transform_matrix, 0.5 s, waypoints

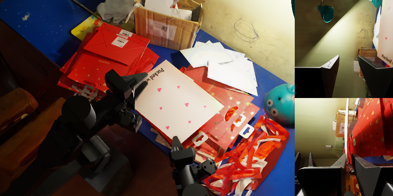R 174 57 165, 65 74 -15, -2 -17 -98, 8. L 206 199 310, 99 -16 0, 0 0 -100, 39. Camera -23 1 875, 32 26 -91, 63 -78 0
right matrix: 0.758 -0.023 0.652 0.174 -0.645 -0.175 0.744 0.057 0.097 -0.984 -0.147 0.165; gripper: 0.008
left matrix: -0.157 -0.005 0.988 0.206 -0.988 -0.001 -0.157 0.199 0.002 -1.000 -0.005 0.310; gripper: 0.039

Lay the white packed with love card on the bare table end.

right matrix: 0.719 -0.020 0.695 0.226 -0.695 -0.044 0.718 0.081 0.016 -0.999 -0.046 0.253; gripper: 0.000
left matrix: -0.157 -0.004 0.988 0.206 -0.988 -0.001 -0.157 0.199 0.002 -1.000 -0.004 0.310; gripper: 0.040
